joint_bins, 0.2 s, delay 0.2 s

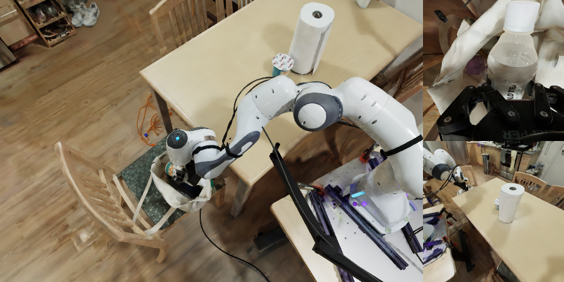R joints 26 75 36 -74 -51 133 47, 432 560 -105, 1 0 -100, -50 86 -1, 59. Camera -8 666 1075, 40 -21 -89, -47 -88 0

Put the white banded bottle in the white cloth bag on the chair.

128 128 128 128 128 128 128 214
